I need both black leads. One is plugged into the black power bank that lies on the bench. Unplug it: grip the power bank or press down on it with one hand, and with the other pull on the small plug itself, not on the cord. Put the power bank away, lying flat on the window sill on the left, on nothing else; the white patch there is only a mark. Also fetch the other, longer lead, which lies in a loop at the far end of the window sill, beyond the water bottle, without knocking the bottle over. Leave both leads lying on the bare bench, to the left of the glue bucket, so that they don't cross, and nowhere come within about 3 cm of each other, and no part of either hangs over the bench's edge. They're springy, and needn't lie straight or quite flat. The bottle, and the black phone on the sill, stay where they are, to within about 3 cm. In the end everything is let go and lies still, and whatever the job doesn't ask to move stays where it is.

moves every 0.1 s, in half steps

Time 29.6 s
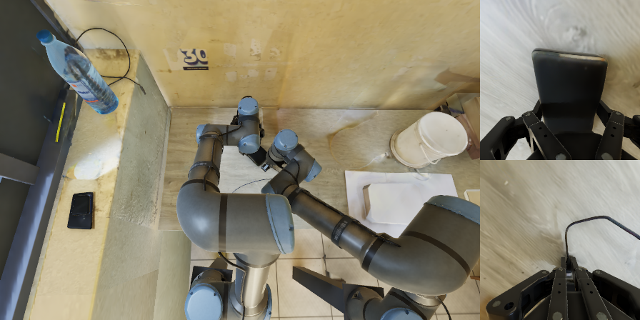C571 R545748330498600502430500429010 L526748350512598487572500570080

R503496497
R503496497
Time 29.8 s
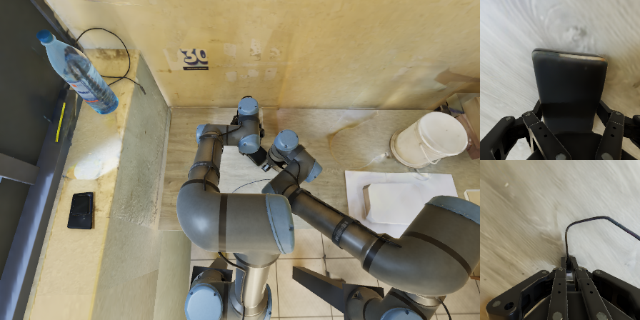C571 R546748330498600502430500429010 L526748350512598487572500570080

R503496497
R501496496
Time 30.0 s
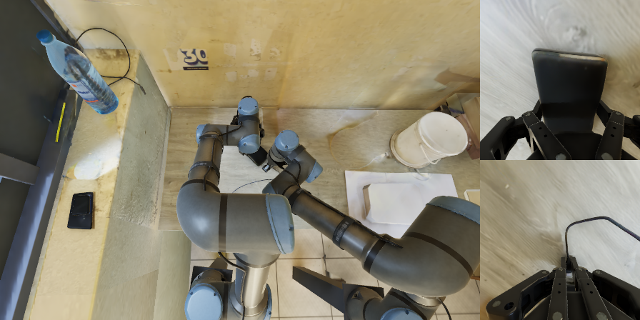C571 R546748330498600502430500429010 L526748350512598487572500570080

hold
R498496499
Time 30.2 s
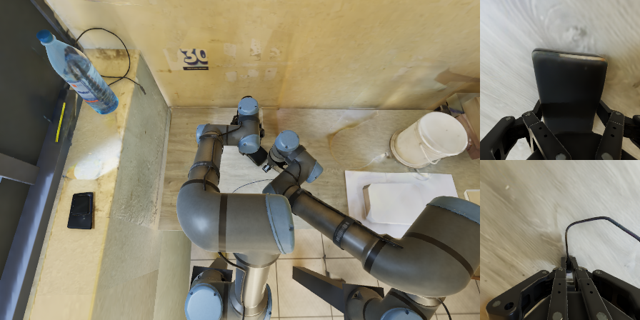C571 R546748330498600502430500429010 L526748350512598487572500570080

hold
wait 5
R508496496 L494492506
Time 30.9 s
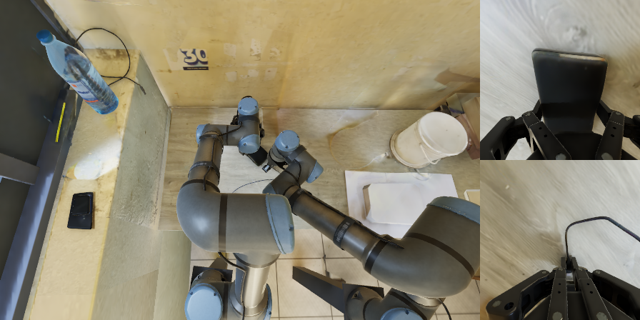C571 R546748330497600502430500429010 L526748350512598487572500570080

R514490490 L490484511
R522490491501498498490 L486476516
